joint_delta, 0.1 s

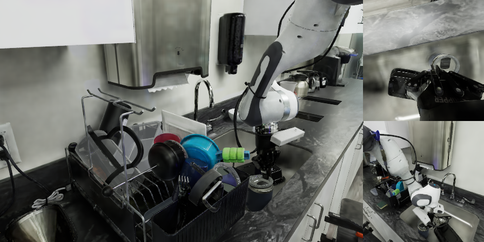R joints -11 35 -19 -126 17 147 -24, 419 -260 124, -17 7 -98, 35 94 1, 8. Camera 234 523 620, 55 -75 -35, -81 -59 -1

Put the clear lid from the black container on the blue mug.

R481477530436542603461492
